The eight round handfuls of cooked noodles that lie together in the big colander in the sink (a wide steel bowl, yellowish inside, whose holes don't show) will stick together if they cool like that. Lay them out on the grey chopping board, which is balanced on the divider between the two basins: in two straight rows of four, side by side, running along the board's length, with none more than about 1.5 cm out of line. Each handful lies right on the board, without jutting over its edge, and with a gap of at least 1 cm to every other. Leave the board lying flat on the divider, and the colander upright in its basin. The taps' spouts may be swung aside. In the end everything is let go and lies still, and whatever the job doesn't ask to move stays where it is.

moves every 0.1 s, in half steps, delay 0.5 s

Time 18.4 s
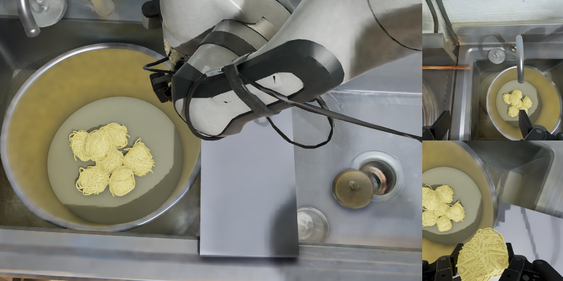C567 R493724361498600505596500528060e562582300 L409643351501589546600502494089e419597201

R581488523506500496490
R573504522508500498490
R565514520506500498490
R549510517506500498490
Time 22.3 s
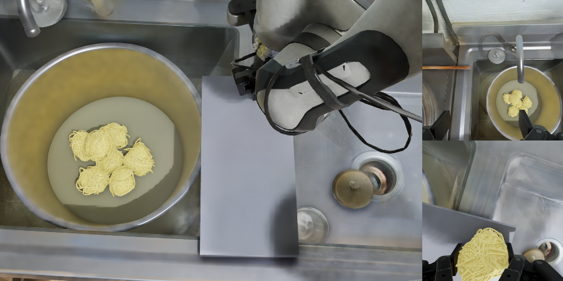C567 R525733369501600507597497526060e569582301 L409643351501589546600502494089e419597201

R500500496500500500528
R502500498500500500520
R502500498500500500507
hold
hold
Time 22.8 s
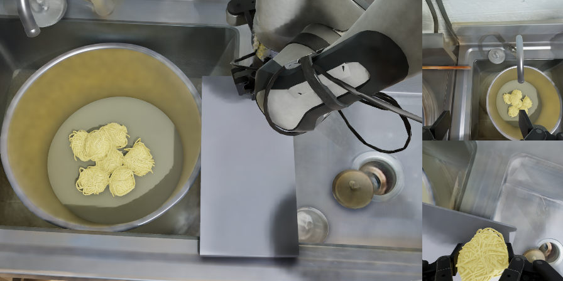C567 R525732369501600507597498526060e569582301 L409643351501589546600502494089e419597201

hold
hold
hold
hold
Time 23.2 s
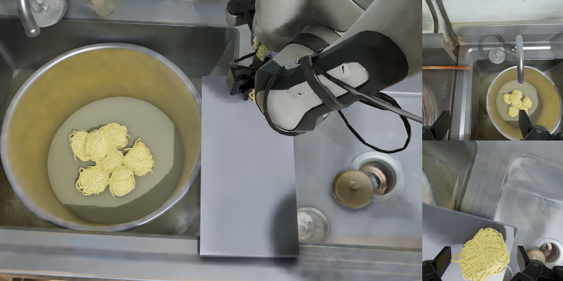C567 R525733369500600507597498526088e569581300 L409643351501589546600502494089e419597201

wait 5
R502480500
R502462500
R500424500
R502390498
R489378483
R476378465502496492500
R455416448502496492500
R440452437502496492500
R444480439500496494500
R436496440
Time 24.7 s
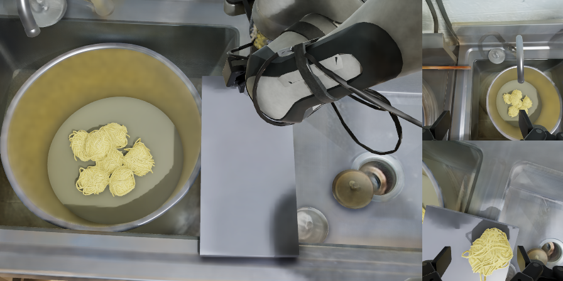C567 R522725370498600507597500525088e568579295 L409643351501589546600502494089e419597201

R433502444
R437500454
R431504458500500496500
R426510460500500494500
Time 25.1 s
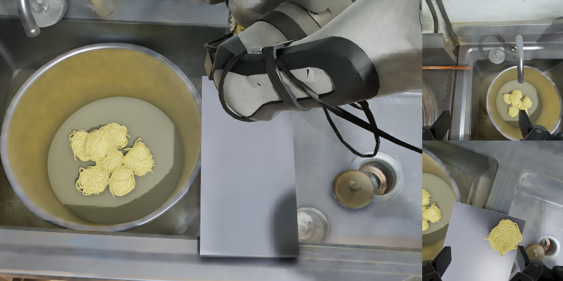C567 R515713365501599510596496527088e564574283 L409643351501589546600502494089e419597201

R428512464
R418522469498498496500
R411526477
R413528485
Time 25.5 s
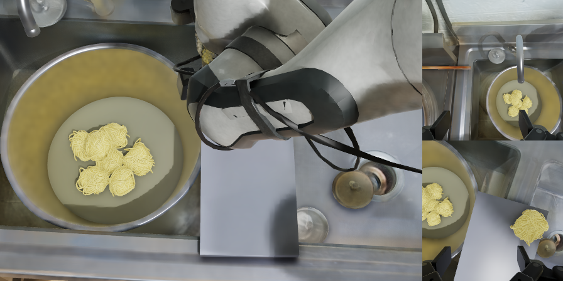C567 R505713358501600510596497527088e561573281 L409643351501589546600502494089e419597201

R411538491494500498500
R410544497496500496500
R418544503496500496500
R414552507496500496500
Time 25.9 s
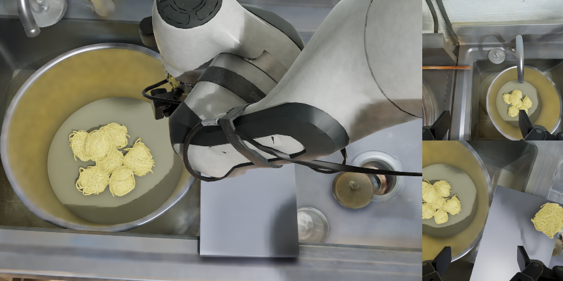C567 R495715351503599513596493528088e559574282 L409643351501589546600502494089e419597201

R415558513496500494500
R423556516
R421562521498500494500
R421568527
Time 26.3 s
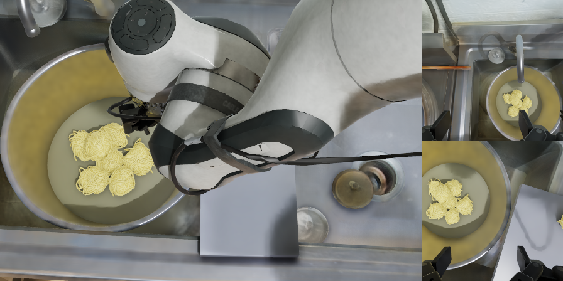C567 R485718348504599514595492529088e557577289 L409643351501589546600502494089e419597201

R429564528
R430568532500500494500
R430572536
R436566538
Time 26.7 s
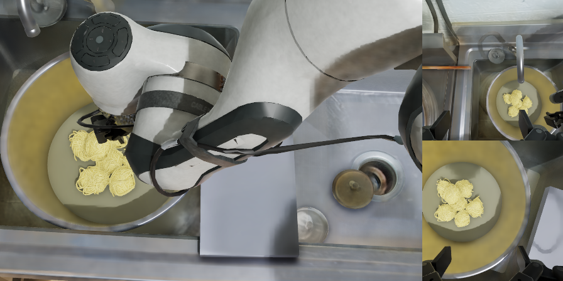C567 R473726347505599514595491530088e550584299 L409643351501589546600502494089e419597201

R434572538502502494500
R432574540502502494500
R438570538504502494500
R436574538502502494500
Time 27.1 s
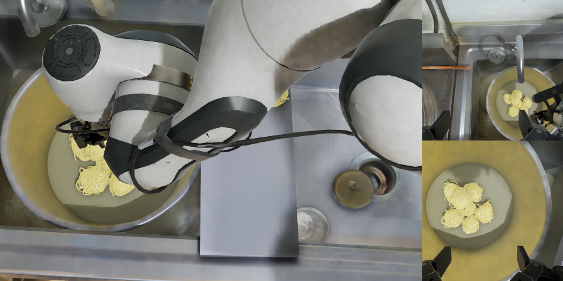C567 R463734349505599514595491531088e543593307 L409643351501589546600502494089e419597201

R438572538502502494500
R442568537
R456552533
R468548530502500496500
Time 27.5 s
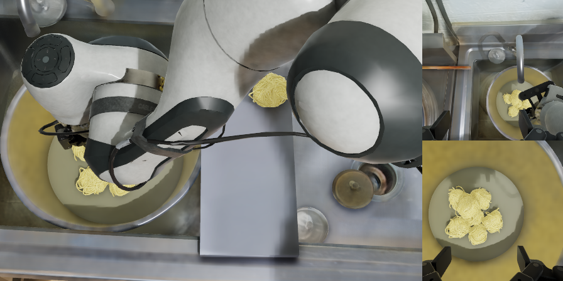C567 R455744352506599515594489531088e536602312 L409643351501589546600502494089e419597201

R475542525
R481538523
R483536521
R483532519
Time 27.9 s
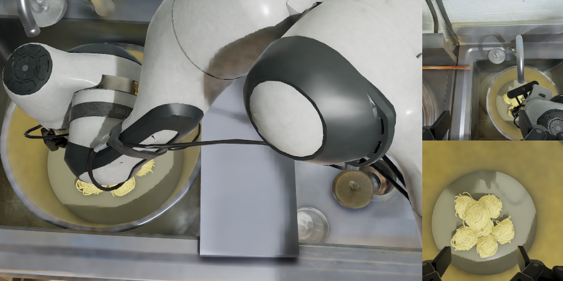C567 R447753355507598516594488531088e529612315 L409643351501589546600502494089e419597201

R485530519
R485528517
R487526517
R487526517
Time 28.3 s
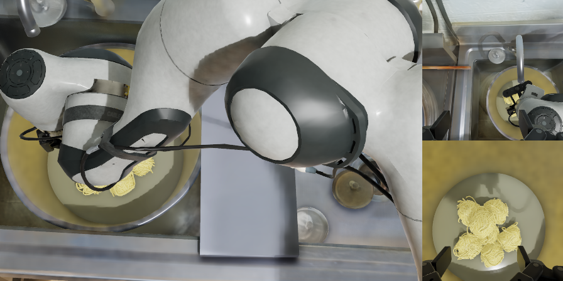C567 R444758357507598516594488531088e525618316 L409643351501589546600502494089e419597201

R489520517
R491516515
R495512514
R497510512
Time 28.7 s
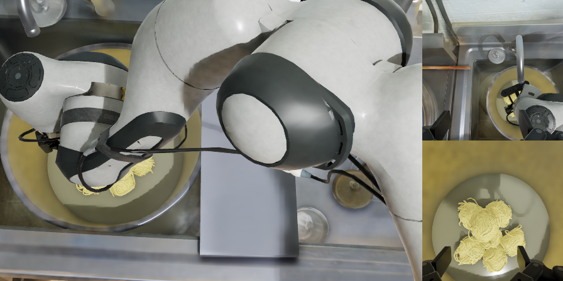C567 R443761358507598516594488531088e524621317 L409643351501589546600502494089e419597201

R497508512
R497508510
R496506506
R496504502
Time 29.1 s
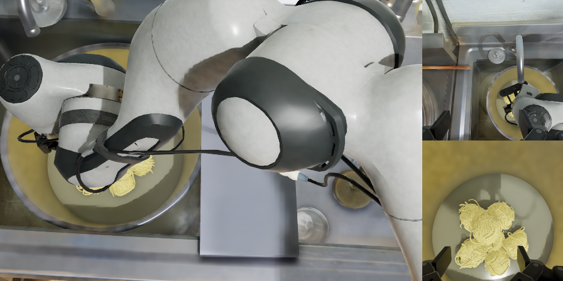C567 R442763358507598516594488531088e523623317 L409643351501589546600502494089e419597201

hold
hold
R500496496
R502496496
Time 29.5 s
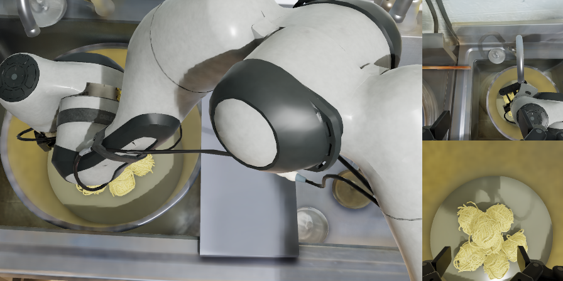C567 R442764360509598517594486531088e522625317 L409643351501589546600502494089e419597201

R502496496
R502496498
R504498498
R504498498
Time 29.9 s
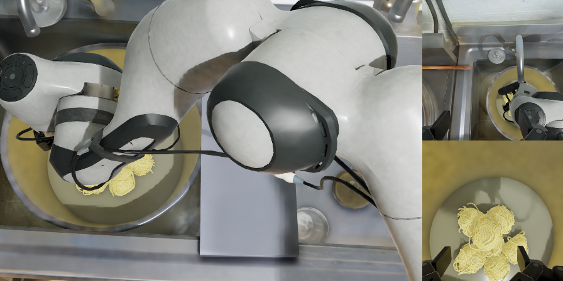C567 R441765360509598517594486531088e522626318 L409643351501589546600502494089e419597201

R504498500
R504524504502510502500
R505550510502520504500
R505570514502520504500
R501578516502516504500
R491566513502510504500
R487558513504508504500
R485546513504506506500
R485540513506506506500
R487534513506504504500
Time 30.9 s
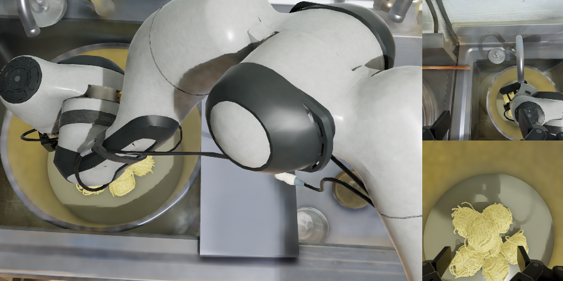C567 R443769361511598516595485527088e521628318 L409643351501589546600502494089e419597201

R489526511506504504500
R489524511506504504500
R491524511504504504500
R491526511504504504500
